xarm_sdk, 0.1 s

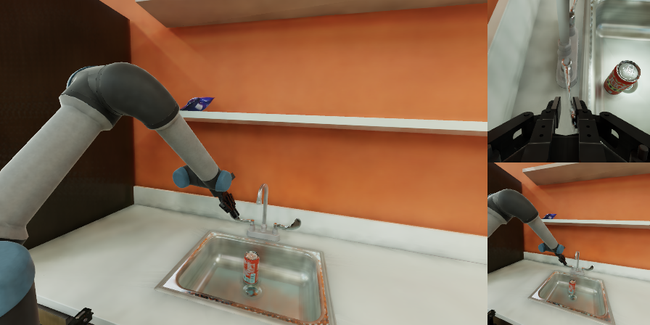R 682 -138 88, 6 -58 -81, -99 -11 0, 17. Camera -131 -408 459, 95 28 -17, 29 -95 5
arm.set_servo_cartesian([682.0, -137.7, 87.9, 179.8, -36.0, -83.4])
arm.set_gripper_position(168)

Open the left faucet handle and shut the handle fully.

arm.set_servo_cartesian([677.2, -130.0, 95.7, 179.7, -35.9, -80.2])
arm.set_gripper_position(167)
